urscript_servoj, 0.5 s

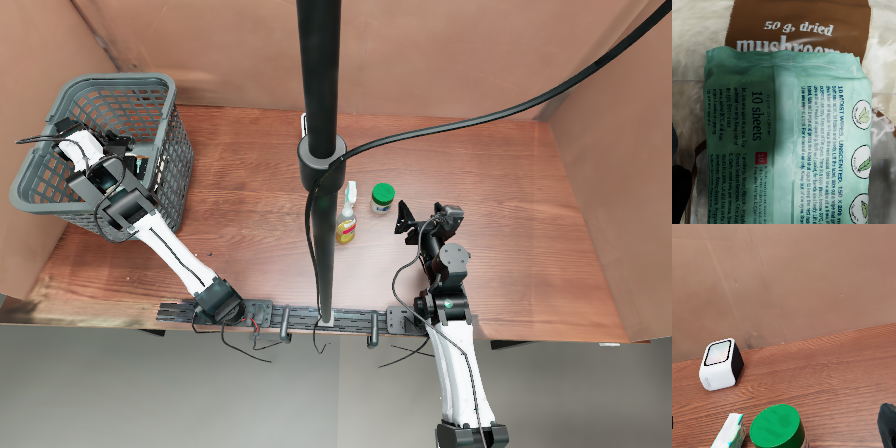R joints 6 0 0 -2 -4 17, 244 -213 209, 99 17 0, 16 -94 -29, 99. L joints 48 138 121 -57 12 42, 388 617 78, 33 6 -94, 6 -100 -5, 99. Camera -159 -11 880, 45 0 -89, 4 -100 2
servoj([0.1008, 0.0045, 0.0018, -0.0299, -0.0661, 0.2947]) # right
rq_move(1) # right
servoj([0.8358, 2.4126, 2.1128, -0.9923, 0.2015, 0.7351]) # left
rq_move(1) # left

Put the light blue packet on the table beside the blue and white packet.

rq_move(0) # right
servoj([0.8357, 2.4174, 2.1092, -0.9925, 0.2007, 0.7345]) # left
rq_move(0) # left
